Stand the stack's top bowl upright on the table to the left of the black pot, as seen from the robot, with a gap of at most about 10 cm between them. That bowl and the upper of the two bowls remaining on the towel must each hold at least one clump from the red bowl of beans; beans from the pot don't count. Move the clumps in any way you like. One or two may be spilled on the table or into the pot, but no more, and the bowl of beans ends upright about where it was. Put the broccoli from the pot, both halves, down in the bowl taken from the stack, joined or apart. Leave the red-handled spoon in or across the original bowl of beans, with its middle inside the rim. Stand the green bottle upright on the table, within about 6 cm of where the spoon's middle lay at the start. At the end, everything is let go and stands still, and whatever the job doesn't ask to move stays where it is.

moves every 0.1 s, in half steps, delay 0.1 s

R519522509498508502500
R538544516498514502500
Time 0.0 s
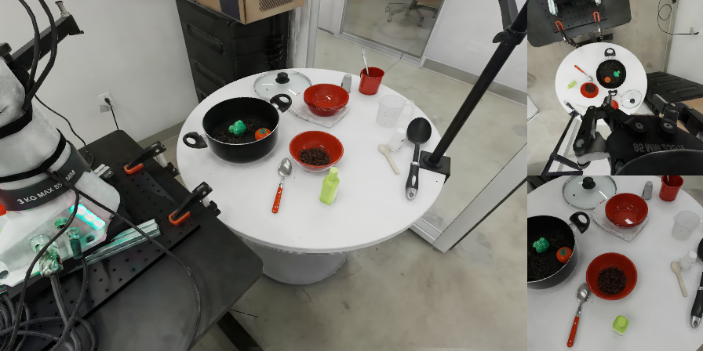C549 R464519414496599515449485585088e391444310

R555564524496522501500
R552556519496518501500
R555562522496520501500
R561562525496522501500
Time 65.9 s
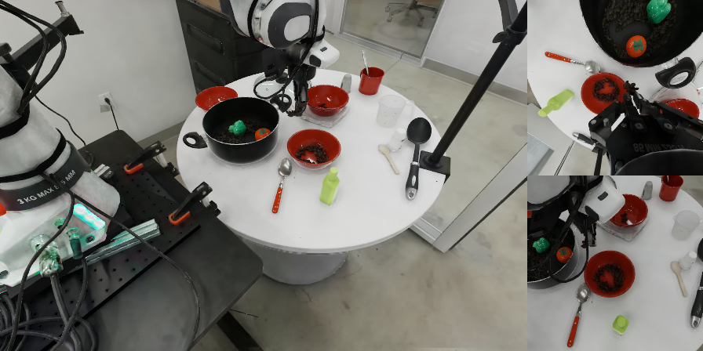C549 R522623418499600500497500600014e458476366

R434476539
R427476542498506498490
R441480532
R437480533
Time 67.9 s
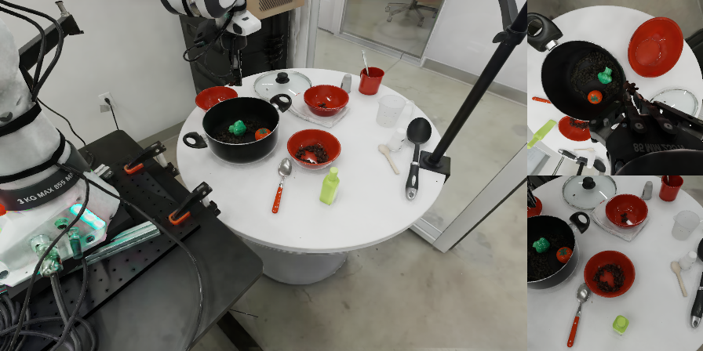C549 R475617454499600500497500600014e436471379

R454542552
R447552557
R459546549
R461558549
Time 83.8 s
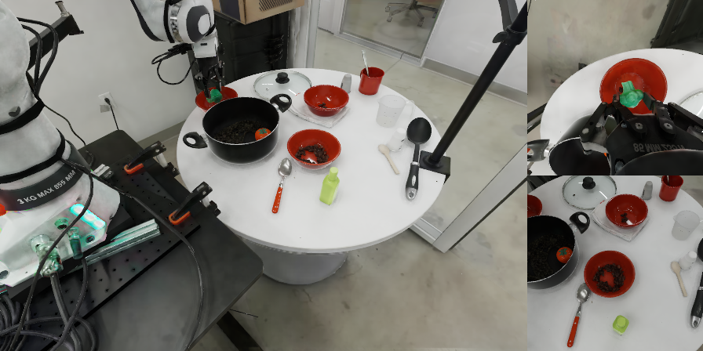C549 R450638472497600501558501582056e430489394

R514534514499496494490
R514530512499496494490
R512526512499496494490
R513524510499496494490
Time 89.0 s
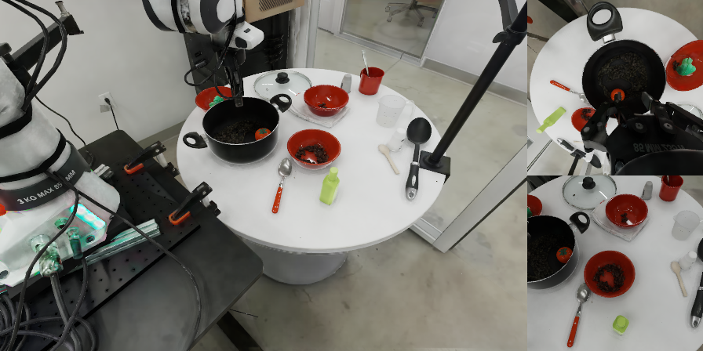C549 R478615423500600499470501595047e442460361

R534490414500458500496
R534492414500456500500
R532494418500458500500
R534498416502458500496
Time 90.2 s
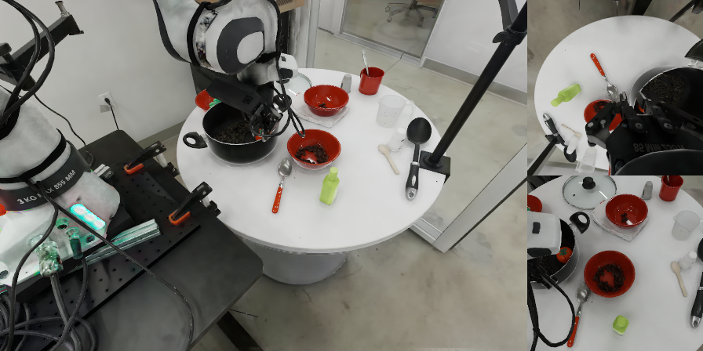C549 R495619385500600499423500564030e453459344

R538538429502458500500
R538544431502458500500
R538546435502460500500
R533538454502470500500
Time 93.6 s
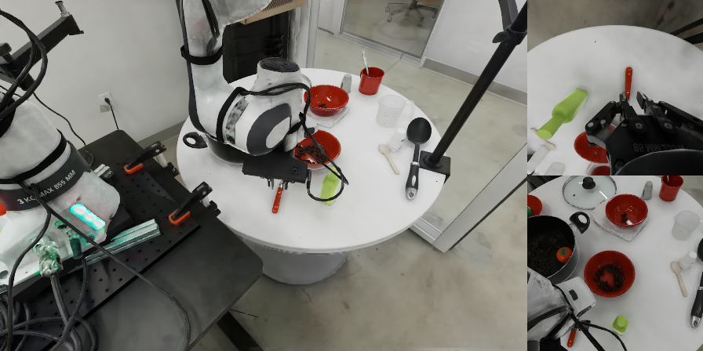C549 R504645363499600501403499524030e474479340

R507554507
R507534507
R507520507
R505510507
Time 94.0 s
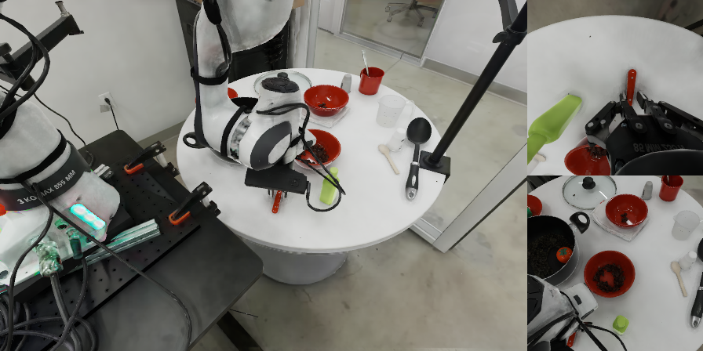C549 R504653363499600501403499523030e477487343

R505506505
R503504505
R503502505
R501502504496504499470
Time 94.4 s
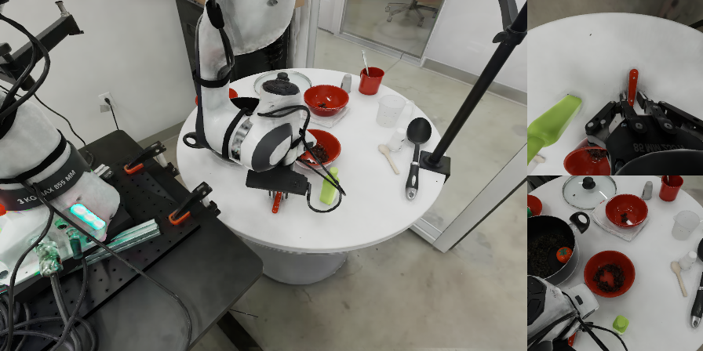C549 R505654363499600501403499523030e478488343

R501502506496504499470
R501502504496504499473
R499502504498504500482
R498502502498504500486
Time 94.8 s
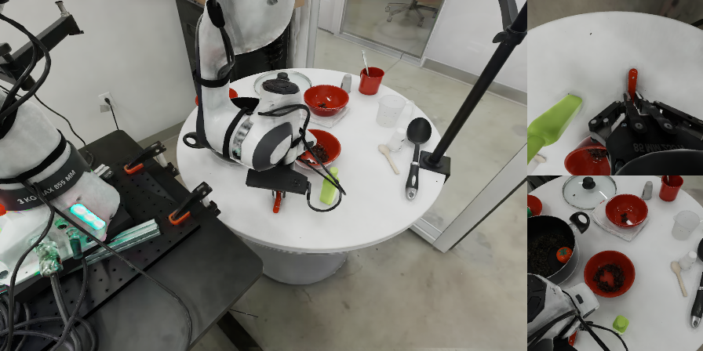C549 R505654364500600501403500523014e478488344

R498502500498502500486
R498502498498502500486
hold
hold
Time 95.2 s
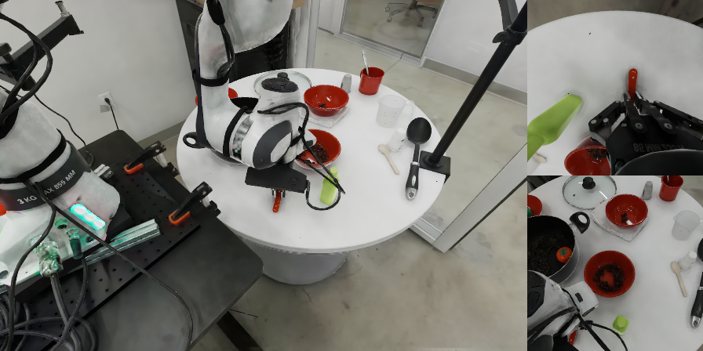C549 R505654364500600500403500524014e477488346

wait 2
R485468494
R469436490
R446410484
R428386478
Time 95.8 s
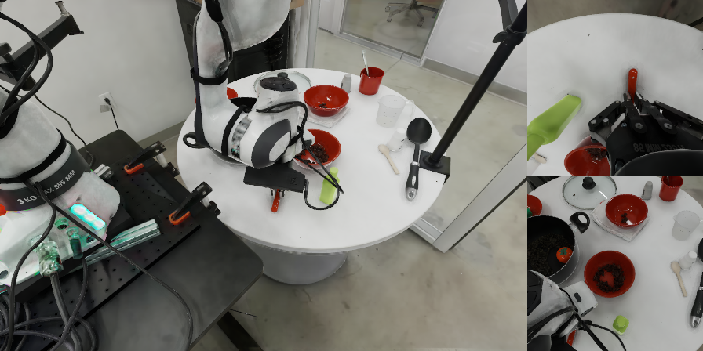C549 R504653363500600499403500525014e476486346

R420370477
R417364476
R436390483
R456422486
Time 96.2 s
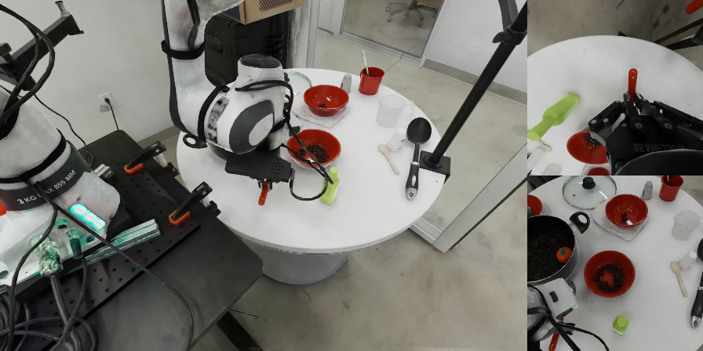C549 R496642361500600499403500525014e469475344

R471450488
R481470489
R485480492
R489482492
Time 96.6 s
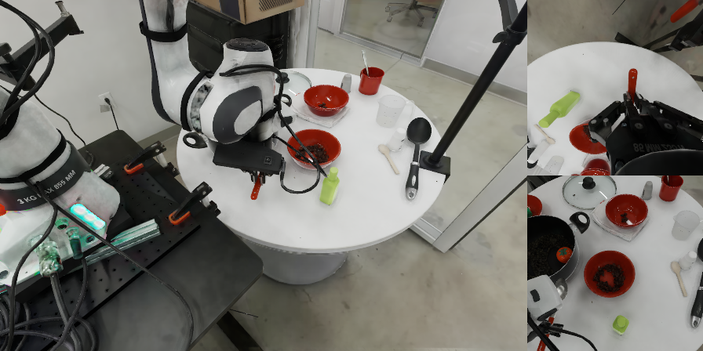C549 R492634361500600500403500526014e464468342

R493484493
R495486493
R499490496
R499494496
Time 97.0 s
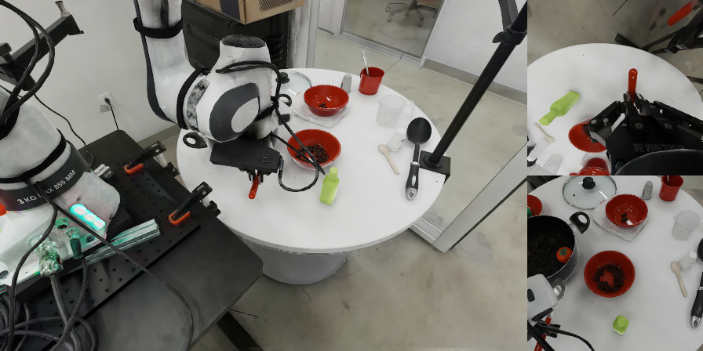C549 R491632360500600500403500525014e462466342

hold
hold
R500504500
R502504500
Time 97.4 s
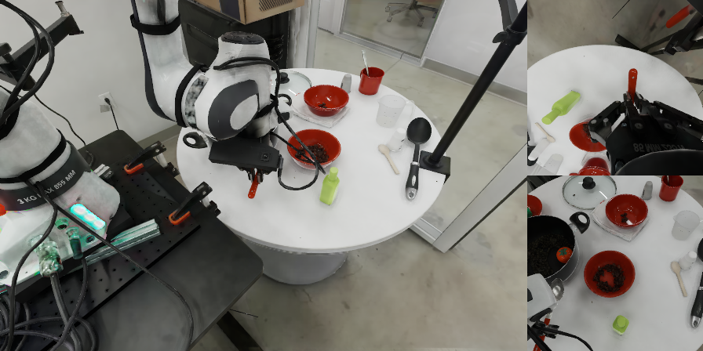C549 R491631359500600499403500525014e461465341

R502504502
R502504502
R499504504
R499504504
R499504504
R499504504
R502504502
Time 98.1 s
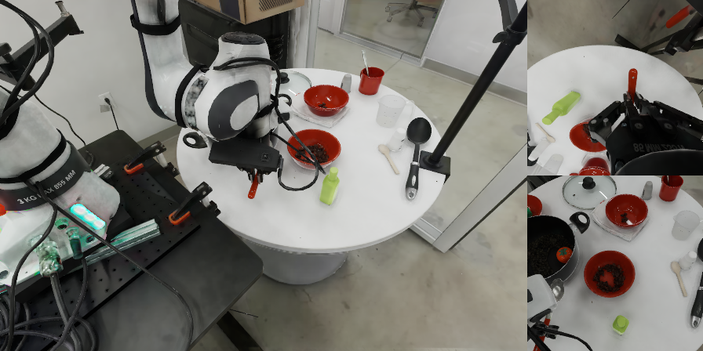C549 R491631359500600499403500525014e462465341

R502504500
R502504500
R502504500
R502504500
R504502503
R504502503
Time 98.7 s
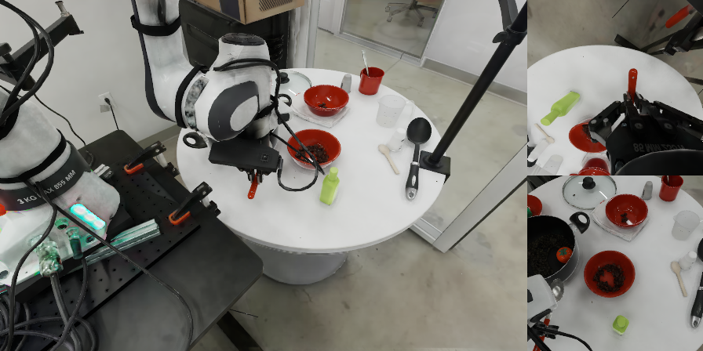C549 R490632359500600499403500525014e462465341

hold
hold
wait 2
R522486513498492500490
R547474527496484497490
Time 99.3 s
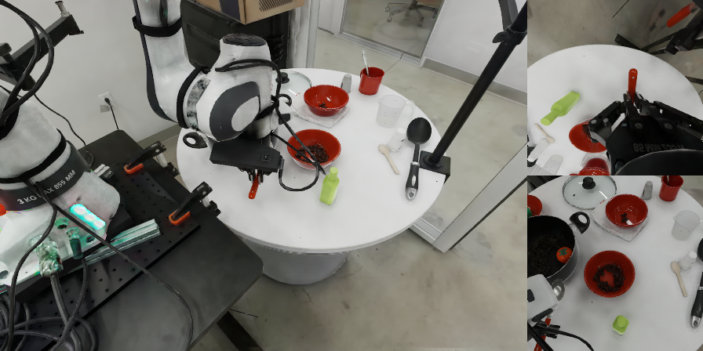C549 R491632360500600499403500525014e462466341

R557470528494480497490
R572468530491472495490
R576474531488466496490
R569480528488468496490
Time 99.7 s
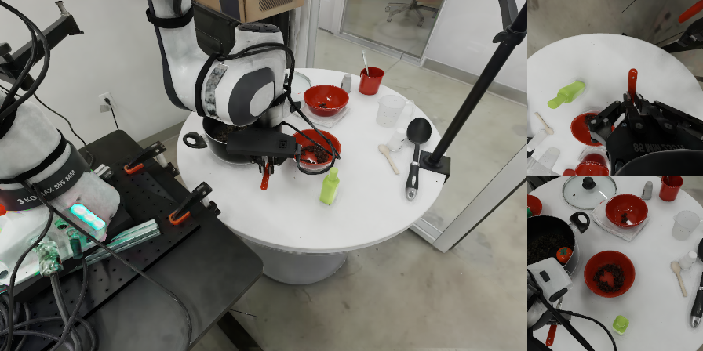C549 R499630365501600497401502516014e462465339

R572486532486466496490
R576494535486464498490
R568502532488466498490
R573512539486464500490
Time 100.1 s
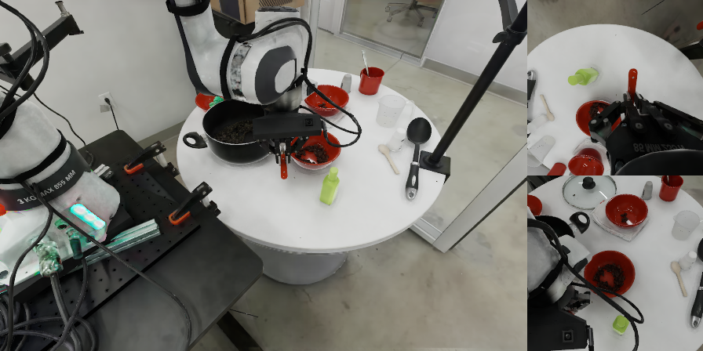C549 R510627370504600492400504500014e462466340

R575518541486462500490
R569520538486466500490
R573524541486464500490
R577528543484462502490
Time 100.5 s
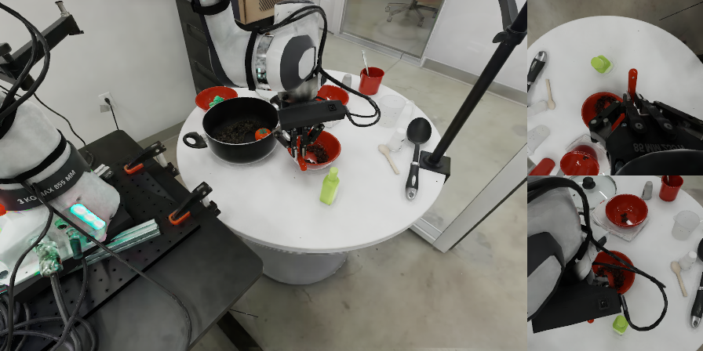C549 R519627375507599487401505486014e465469342

R569528540486466502490
R569534540486466502490
R563538537486468502490
R558538532486470502490
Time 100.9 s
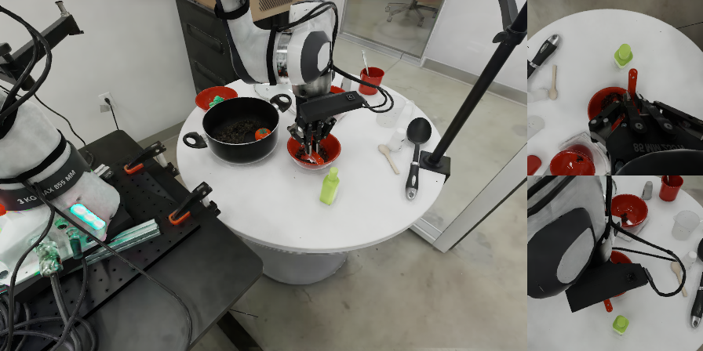C549 R530630381509598482405503469014e470476346

R541530524490478501490
R533530521492484501490
R528528516494486501490
R526526514494488501490
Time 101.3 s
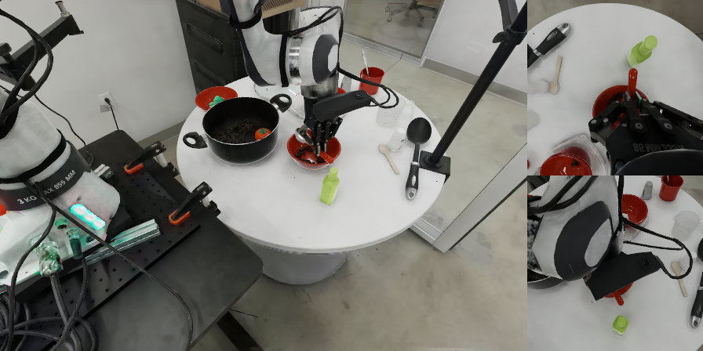C549 R536634384510597479408501461014e473482349

R522522513494490501490
R517522510496492501490
R513522510496492501490
R511522510496492501490
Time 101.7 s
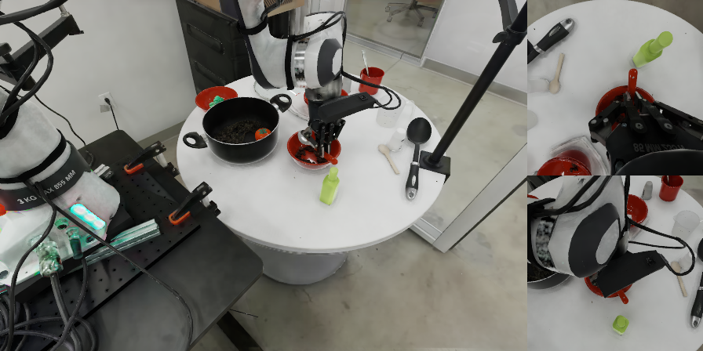C549 R539637386511597478409501459014e475486350

R507518507496494501490
R505518507496494499490
R503518505496494499490
R503514505496494499516
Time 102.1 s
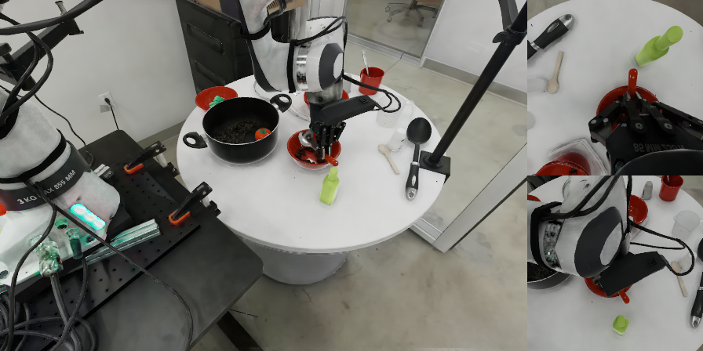C549 R539639386510597478409500459014e476488350

R504510503496494499516
R504506503496494499516
R504504501496494499507
R504502501496494499500
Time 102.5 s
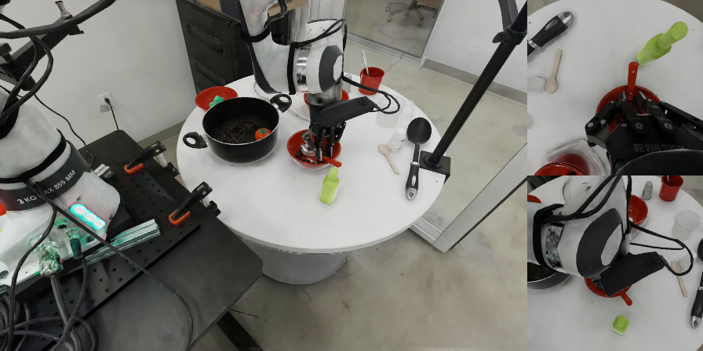C549 R539641387510597478409500459030e476490351

R502502500496494499500
hold
hold
hold
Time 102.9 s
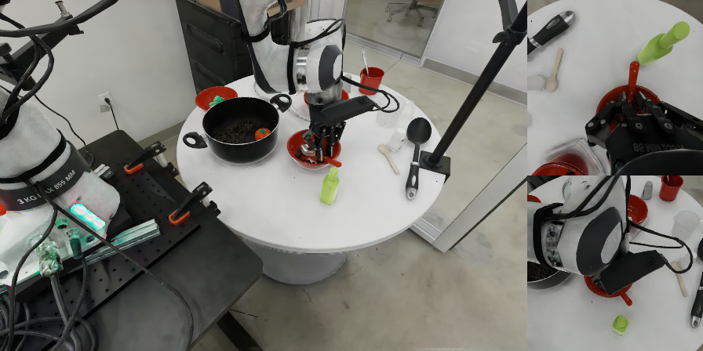C549 R540641387511597477410500457029e476490352

hold
hold
hold
hold
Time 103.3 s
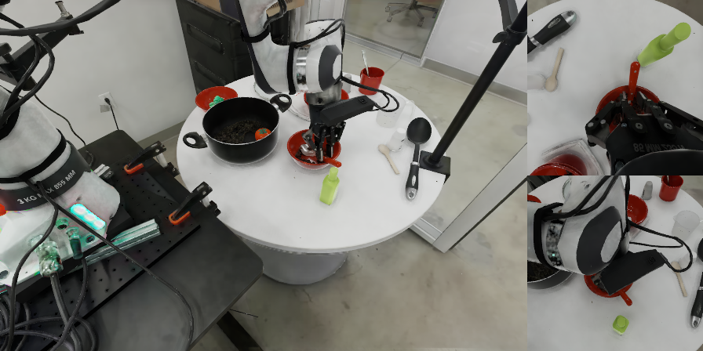C549 R540641387511596476410500456029e476490352

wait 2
R499460494508500503500
R498422486513498506500
R496394459519496511511
R485378431524494514511
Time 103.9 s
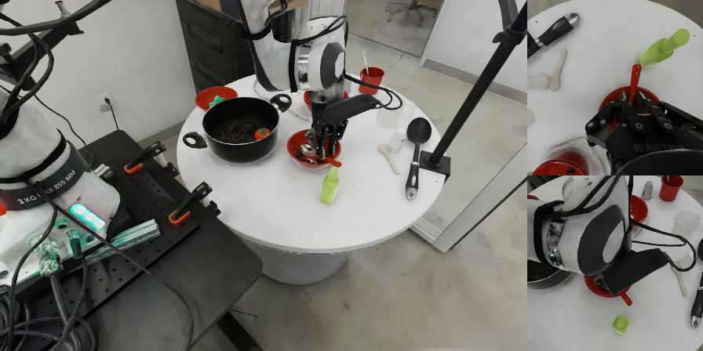C549 R542638386511597478411500455031e475488349

R474392410524494516516
R467416404522494513508
R461440416521496511507
R463462450517496506500
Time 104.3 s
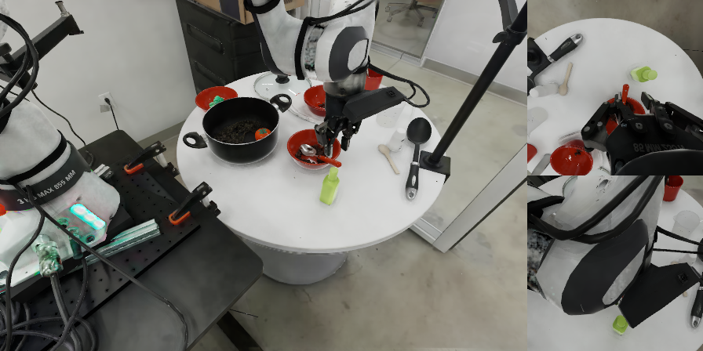C549 R543624373505599487412498452048e473477336

R464470467518496505500
R469474477516498504500
R475474478516498504500
R479474477514498502500
